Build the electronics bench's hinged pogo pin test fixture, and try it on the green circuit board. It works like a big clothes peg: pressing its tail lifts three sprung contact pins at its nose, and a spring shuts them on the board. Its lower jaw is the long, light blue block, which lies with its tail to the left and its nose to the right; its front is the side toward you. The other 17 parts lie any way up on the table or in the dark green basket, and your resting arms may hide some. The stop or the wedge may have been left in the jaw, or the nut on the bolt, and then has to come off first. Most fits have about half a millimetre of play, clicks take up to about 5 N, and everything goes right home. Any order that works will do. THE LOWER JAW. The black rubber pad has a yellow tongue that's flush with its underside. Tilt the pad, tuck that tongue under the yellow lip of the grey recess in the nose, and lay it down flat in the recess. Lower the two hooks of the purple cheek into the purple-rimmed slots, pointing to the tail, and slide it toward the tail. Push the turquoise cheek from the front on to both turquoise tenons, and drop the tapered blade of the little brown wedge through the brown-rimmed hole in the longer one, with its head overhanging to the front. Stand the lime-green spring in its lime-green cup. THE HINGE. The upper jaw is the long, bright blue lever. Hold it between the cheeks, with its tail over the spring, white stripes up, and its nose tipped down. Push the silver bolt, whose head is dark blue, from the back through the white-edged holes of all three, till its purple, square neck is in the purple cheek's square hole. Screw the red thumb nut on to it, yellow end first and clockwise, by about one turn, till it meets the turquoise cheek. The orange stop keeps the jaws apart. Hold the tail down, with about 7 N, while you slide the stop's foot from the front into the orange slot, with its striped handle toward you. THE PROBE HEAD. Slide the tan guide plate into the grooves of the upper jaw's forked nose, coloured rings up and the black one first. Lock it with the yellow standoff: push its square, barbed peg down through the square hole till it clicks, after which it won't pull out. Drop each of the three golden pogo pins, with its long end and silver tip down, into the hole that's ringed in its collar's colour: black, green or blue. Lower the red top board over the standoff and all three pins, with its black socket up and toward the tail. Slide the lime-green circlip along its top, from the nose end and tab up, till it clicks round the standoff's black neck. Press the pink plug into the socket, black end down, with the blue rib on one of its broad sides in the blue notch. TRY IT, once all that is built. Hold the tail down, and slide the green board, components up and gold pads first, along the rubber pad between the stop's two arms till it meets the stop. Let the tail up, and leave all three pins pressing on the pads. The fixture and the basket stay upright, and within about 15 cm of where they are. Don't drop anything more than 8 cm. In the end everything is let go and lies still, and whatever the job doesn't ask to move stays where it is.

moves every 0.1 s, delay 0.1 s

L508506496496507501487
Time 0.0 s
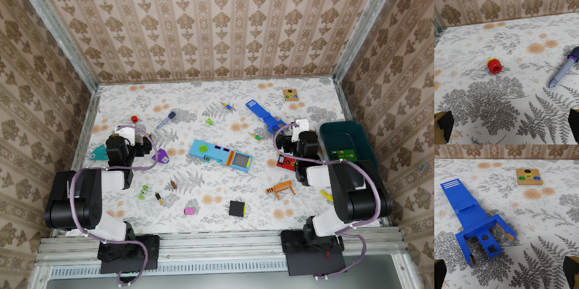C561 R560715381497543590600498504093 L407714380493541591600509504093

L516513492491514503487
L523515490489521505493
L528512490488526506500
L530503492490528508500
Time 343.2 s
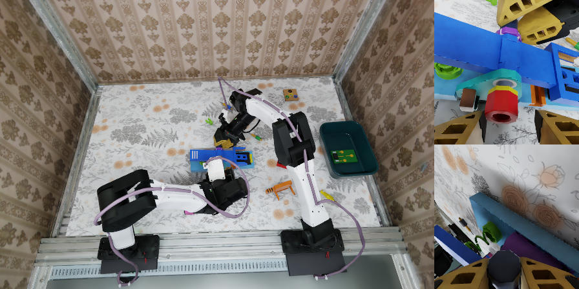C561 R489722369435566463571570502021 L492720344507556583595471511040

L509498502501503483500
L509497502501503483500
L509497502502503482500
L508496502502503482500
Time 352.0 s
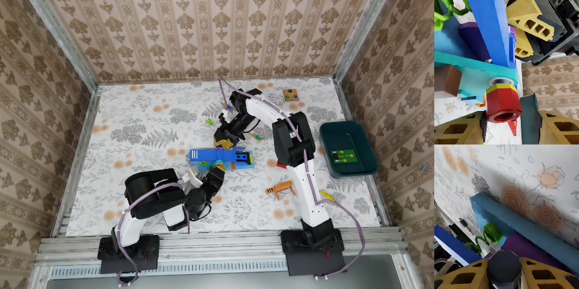C561 R489722370435566463571570502021 L492719345550516585525403504039

L502492500502501496500
L502492500502501497500
L502492500502500497500
L502492500502500497500
L502492501502500497500
L502492501502500497500
L502492501502500497500
L502492501502500497500
L502492501502500497500
L502492501502500497500
L502492501502500497500
L502492501502500497500
L502492501502500497500
L502492501502500497500
L502492501502500497500
L502492500502500497500
L502492501502500497500
L498500500501498505508
L494508499500496513508
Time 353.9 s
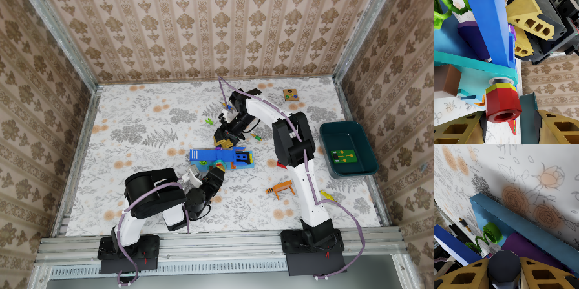C561 R489722370435566463571570502021 L492719345551516585525403503042

L492511499499495519500
L490515498498493525500
L489516498498493529500
L489516498498492530500
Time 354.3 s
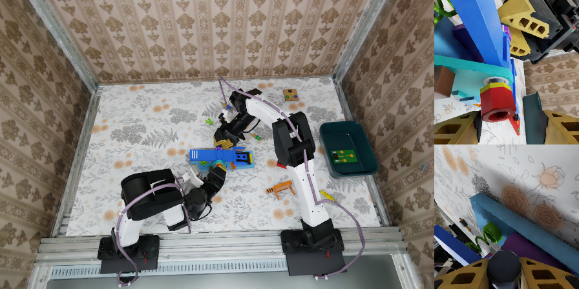C561 R489722370435566463571570502021 L493718344548519586534406502047

L488516498498493530500
L488516498499493530500
L487515498499493531500
L486515499499492532500
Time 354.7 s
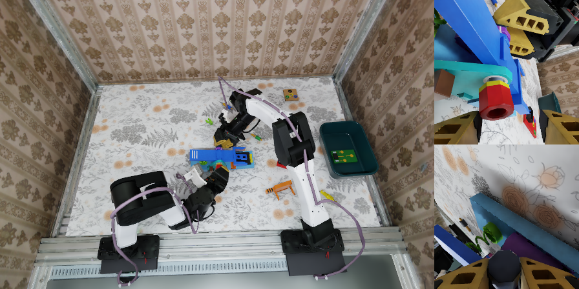C561 R489722370435566463571570502021 L493718344542525588548412502047

L485515499499492534500
L483514499500492535500
L482513499500493536500
L480511499501493537500
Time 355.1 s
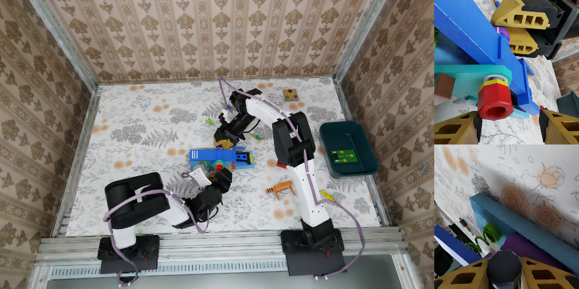C561 R489722370435566463571570502021 L494719344534530589563422502047

L479510499501493538500
L478508499502492539500
L477506499503492540500
L476504499504492541500
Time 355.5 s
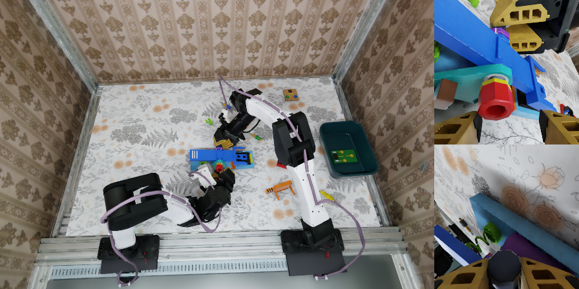C561 R489722370435566463571570502021 L494720344525535590578438503047

L476502499505492542500
L476500500506492543500
L476499500506493544500
L476499500507493544500
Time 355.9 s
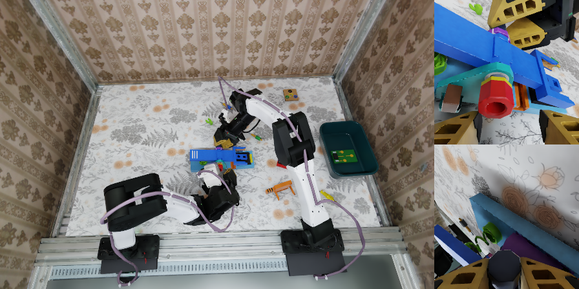C561 R489722370435566463571570502021 L494721344516539591591459502047

L476498500507494544500
L476497500506494543500
L478501497503496543500
L478503495501497543500
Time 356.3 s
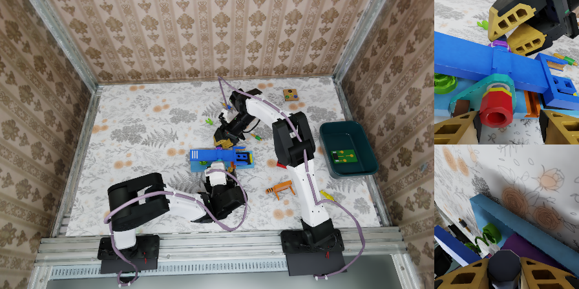C561 R489722370435567463571570502021 L493719346504537593598481504047

L479503493500498542500
L479502493500499542500
L480502492499499542500
L480501492498500542500
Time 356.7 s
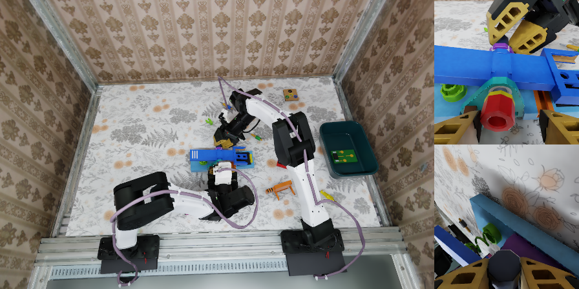C561 R489722370435567463571570502021 L492720346495538592600502504047

L480500492497500542500
L480499491497501542500
L480497491497502542500
L479496491496503543500
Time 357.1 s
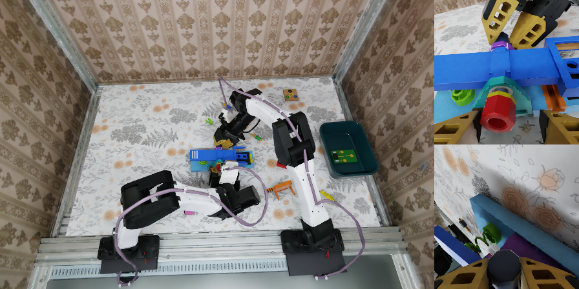C561 R489723370435567463571570503021 L492721346487540591597523503047

L480494491496503544500
L480494492496504545500
L480493492496504547500
L480492492496505547500
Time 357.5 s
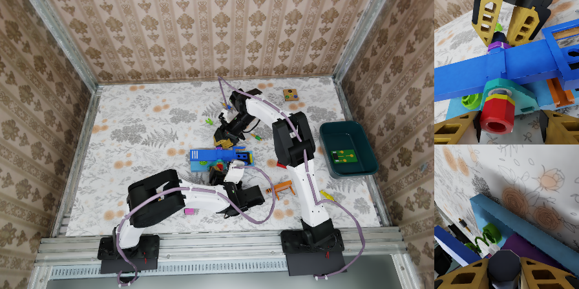C561 R489722370435567463571571503021 L493720347480541589588547499047

L480492492496505547500
L479492492495506548500
L480492492495506548500
L480492492495507549500
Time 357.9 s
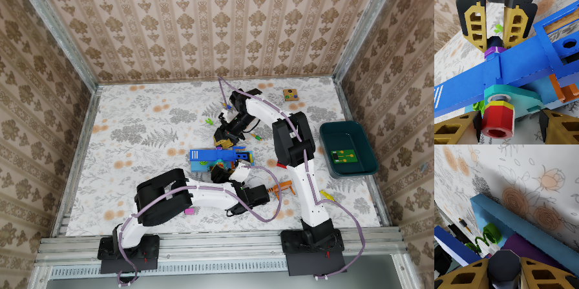C561 R489722370435567463571571503021 L493720347474540588577563494047

L481494492496507547500
L476497491495506548500
L468499491496505549500
L465497492496505549500
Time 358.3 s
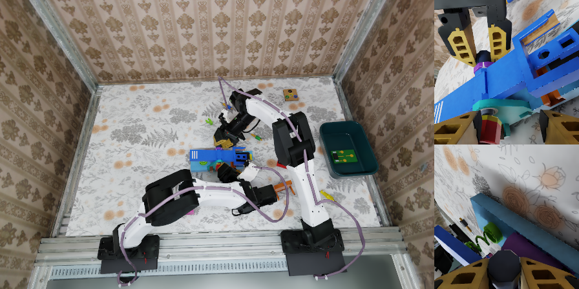C561 R489722370435566463571571502021 L499720348474539588568572488047

L464494492497505547500
L467493492497505545500
L468492492498504540500
L468493492498503537500
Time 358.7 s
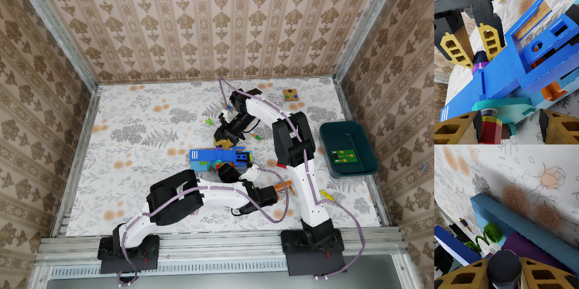C561 R489722370435566463571571502021 L498721348472538588559580485047

L467492492499502535500
L468492492499502534500
L468492492499502534500
L467492492499502533500
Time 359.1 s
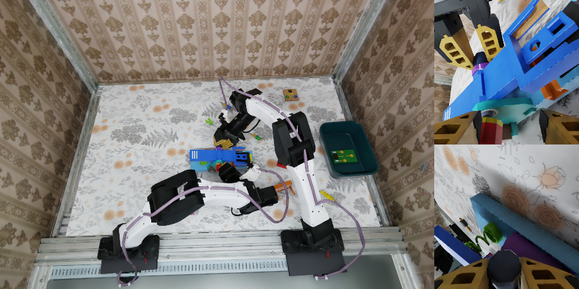C561 R489722370435566463571571502021 L498721348471536589556581485047

L468492492498502532500
L470492493497501529500
L472492493496501526500
L474494494496500523500
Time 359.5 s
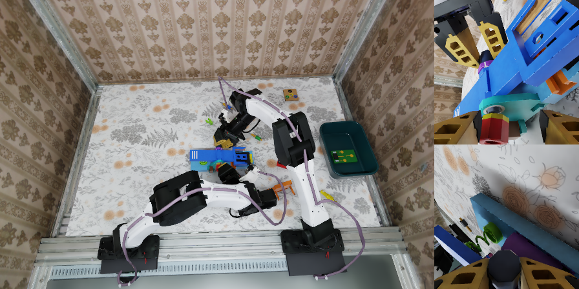C561 R489722370435566463571571502021 L496720347469531590548587486047

L476494494495500521500
L478495494495500519500
L480496495495500517500
L483497495496500514500
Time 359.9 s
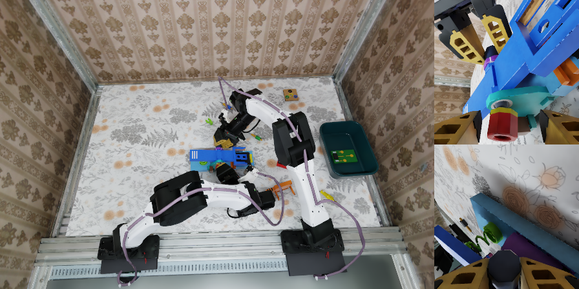C561 R489722370435566463571571502021 L494719347467530590541590485047

L485497496496500513500
L487497496497500511500
L489498497497500509500
L491498497498500507500
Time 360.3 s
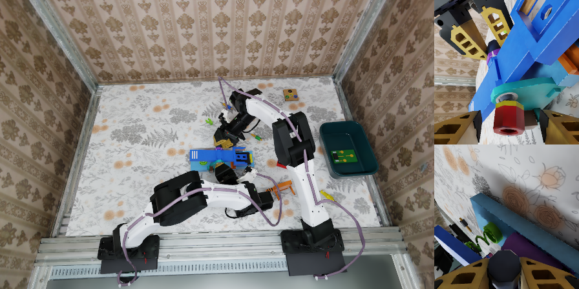C561 R489722370435566463571571502021 L492719346465530589535592483047

L494499498498500505500
L495500499499500503500
L497500499
hold
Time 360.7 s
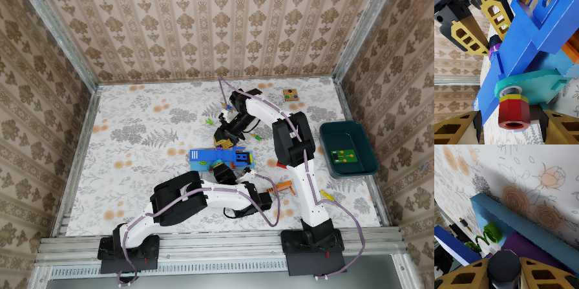C561 R489722370435566463571571502021 L490719346464529589531593482047

hold
hold
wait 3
L503501503500501496493
L505502505500502494493
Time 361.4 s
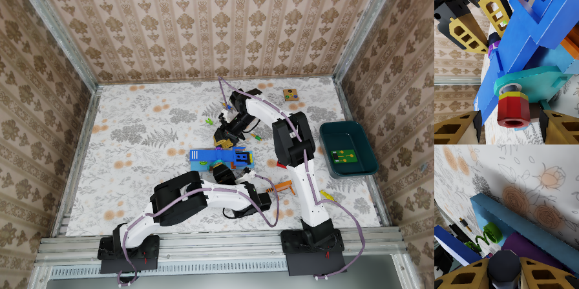C561 R489722370435566463571571502021 L489719345464529589530594482044

L507501506500502494500
L509495508500503492500
L509491509500503491500
L506491508500503492500
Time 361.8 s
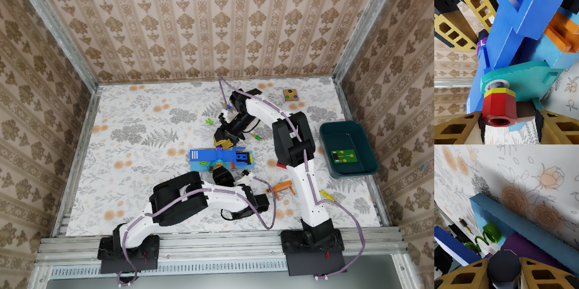C561 R489722370435566463571570502021 L489722345466530589528594479041

L504492508499503494500
L502493508499502496500
L503492508499501495500
L506491508500500494500
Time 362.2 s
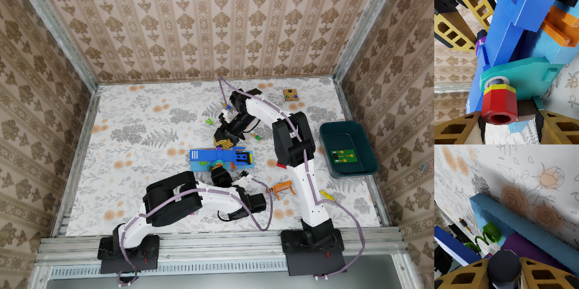C561 R489722370435566463571570502021 L488722345469530590526594477041

L506491508500499493500
L505491507500499493500
L505491507500499493500
L505492506500499494500
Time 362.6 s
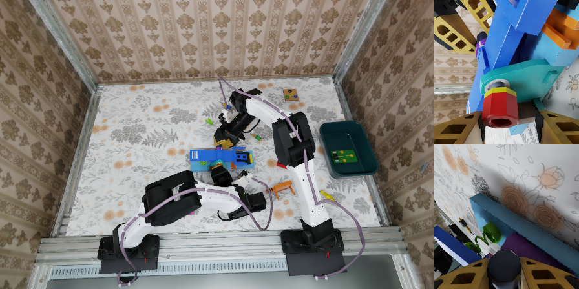C561 R489722370435566463571570502021 L488721346470531590528593477041

L504495504500500496500
L503499502
L502500500
hold
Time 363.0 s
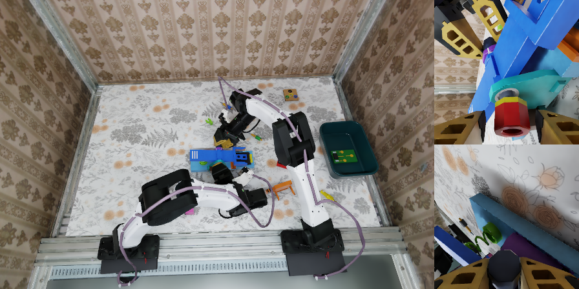C561 R489722370435566463571570502021 L489720347471532590532592477041

hold
hold
L499499500500500500471
L499499500500500500471
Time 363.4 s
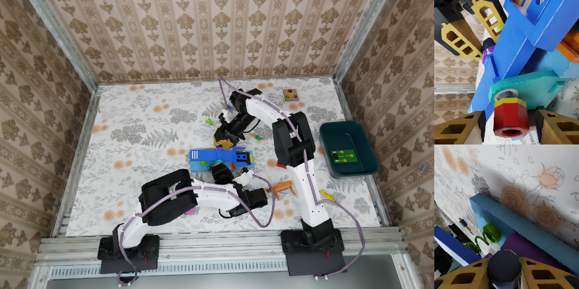C561 R489722370435566463571570502021 L489720347471532590532592477027

L499500500500500500485
L499500500501500500488
L499500500501500500488
L499500500501500500488
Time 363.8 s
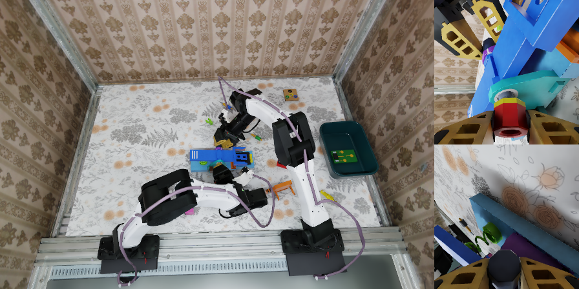C561 R489722370435566463571570502021 L489720347471532590532592477024

hold
hold
hold
hold
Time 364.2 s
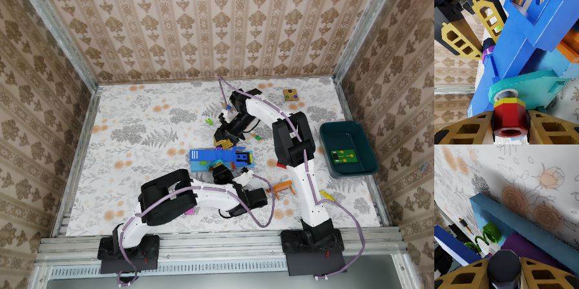C561 R489722370435566463571570502021 L489720347471532590533592477024

L500500500500499497490
L501500500501498493490
L502502499500497489490
L504503499500496486490
L505503499499496481490
L505503499499495477490
L505503499498494475490
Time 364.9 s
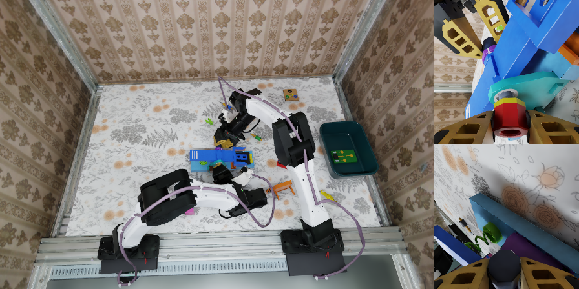C561 R489722369435566463571570502021 L489720347472534590540589479024

L506503500498494474490
L506503500497494474490
L505503500497495474490
L505501500498495475490
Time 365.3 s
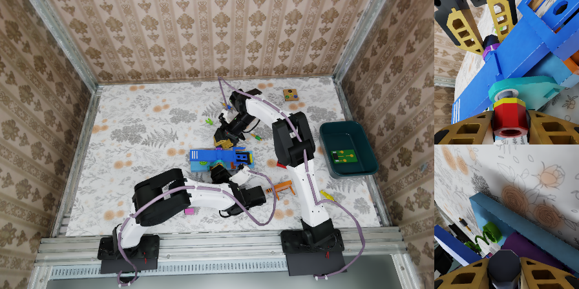C561 R489722369435566463571570501021 L490720347475540588558579481024

L505500501499495476490
L505500501500494477490
L505500501501494478490
L505500500502494478490
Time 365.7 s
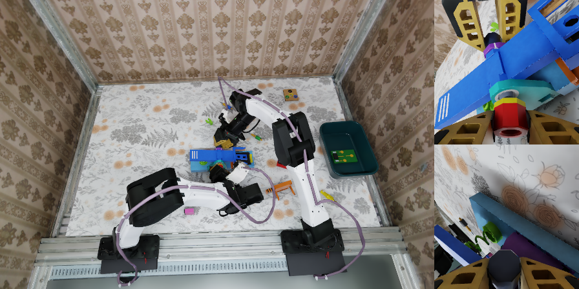C561 R489722369435566463571570501021 L490720347479544588572567484024

L504500500502494478490
L505500500502494478490
L505500501502494478490
L505499501503495478490
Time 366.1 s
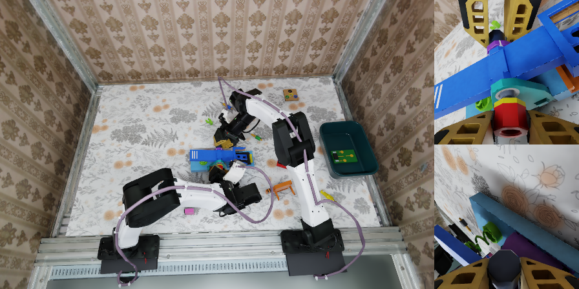C561 R489722369435566463571570501021 L490720347482544588583554489024

L506498502503495478490
L506498502503495479490
L506498502503495480490
L506498502503495480490
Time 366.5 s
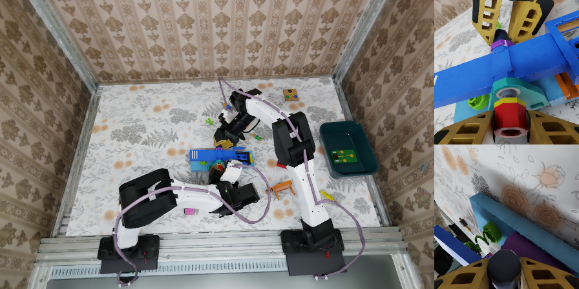C561 R489722369435566463571570502021 L490720346486544589592539495024

L506498502503496480490
L506498502503496480490
L506498502504496480490
L508497502504496479490
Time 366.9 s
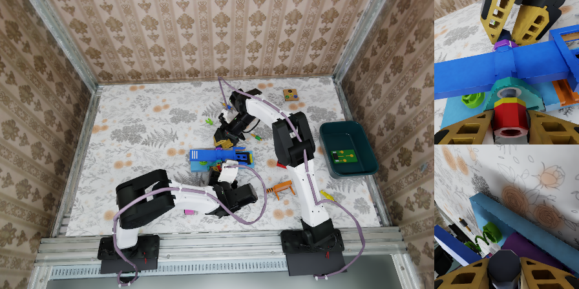C561 R489722369435566463571570502021 L490720346489543590596527499024

L509496502504496478490
L509495502505497478490
L509495502505497478490
L509494502505497478490
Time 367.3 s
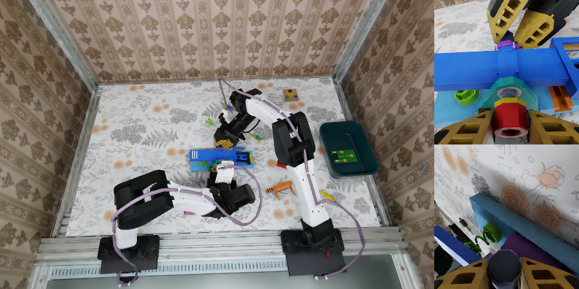C561 R489722370435566463571570502021 L490721346493541591599511503024

L509494502505497478490
L509493501505497478490
L509493501505497478490
L510494501505498477490
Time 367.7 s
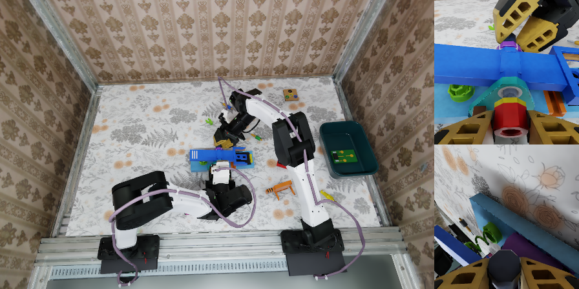C561 R489722370435566463571570502021 L490721346497539592600496505024

L511494500504499477490
L511494500504500477490
L511493501503500476490
L511493501502500476490
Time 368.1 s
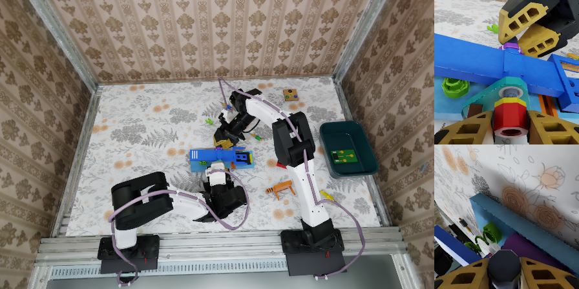C561 R489722370435566463571570502021 L490721346501535594598480507024

L510493501501501475490
L511493501501501475490
L511492502501502475490
L511492503501502475490
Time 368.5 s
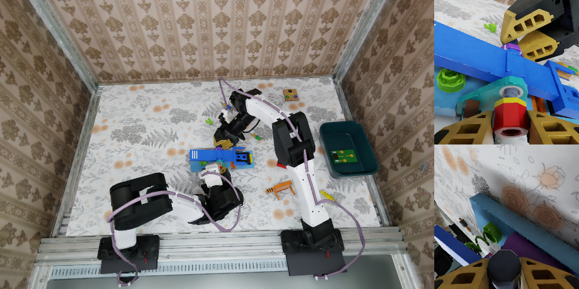C561 R489722370435566463571570502021 L490721346506533594593463507024

L511492503501502475490
L510491503501502475490
L510491503501501475490
L510491503502501475490
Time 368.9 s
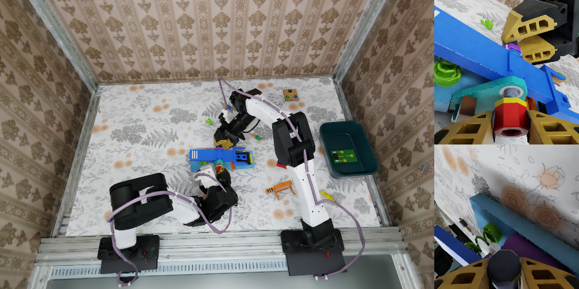C561 R489722370435566463571570502021 L490720346512531594585448506024

L510491503502501475490
L509492503502501475490
L509492503502501475490
L509492503503500475490
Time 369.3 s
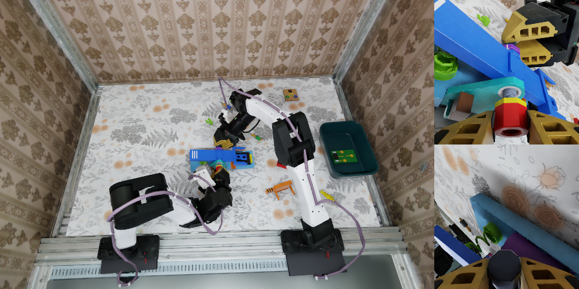C561 R489722370435566463571570502021 L490720346518529594576435505024

L509492504503500475490
L508494503503500477490
L507496503502500478490
L506496503502500478490
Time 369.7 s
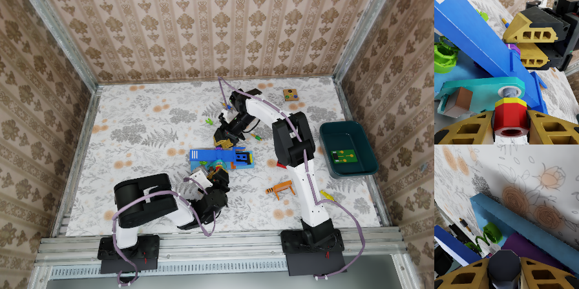C561 R489722370435566463571570502021 L490720346521525595565425505024

L506496503502500478490
L505499503502500481490
L504501503501500484490
L504502503501501487490
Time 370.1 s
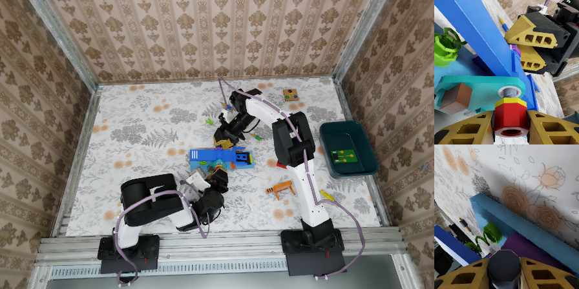C561 R489722370435566463571570502021 L490720346524521595555416505024

L504502502501501490490
L504502502501501493490
L504502502501501494490
L504502502500501495490
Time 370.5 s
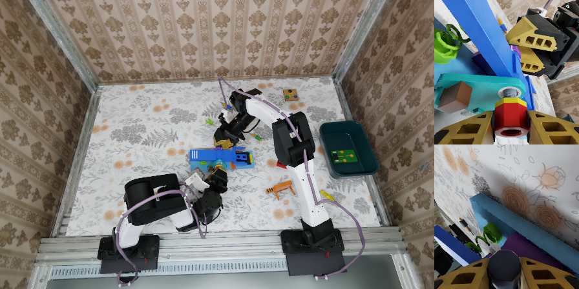C561 R489722370435566463571570502021 L490720346524519595551414504024

L504502502500501495490
L504502502500501496490
L504501501500502497490
L504501501
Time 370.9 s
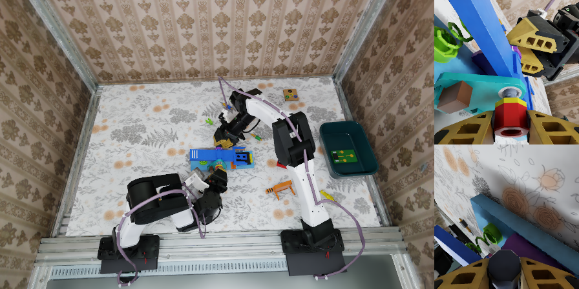C561 R489722370435566463571571502021 L490720346525518595548412504024

L503501500
L503501500
L502501500
L502500499
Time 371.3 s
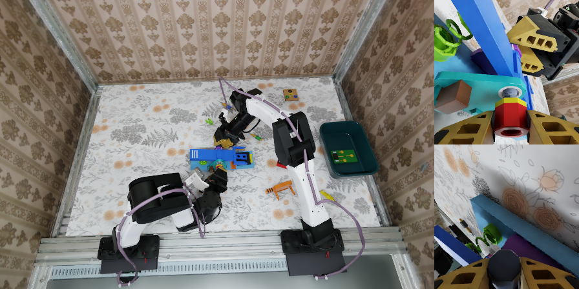C561 R489722370435566463571571502021 L490721347526518595547412504024

L502500499
L502500499
L502500499
L502500499
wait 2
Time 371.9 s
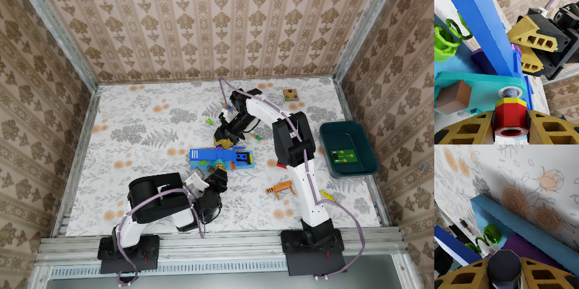C561 R489722370435566463571571502021 L491721347526518595547412504024

hold
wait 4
L500504500498502504490
L501508499496505508490
L496511500495505513490
